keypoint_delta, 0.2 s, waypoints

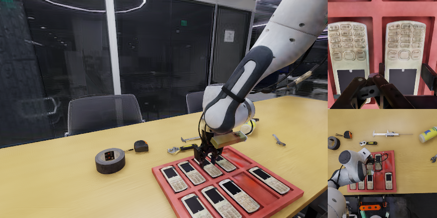R 188 442 578, 0 100 0, -91 0 -41, 55. Camera 473, 0 31 95, 100 0 0

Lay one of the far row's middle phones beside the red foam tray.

R503481500488500492512500503
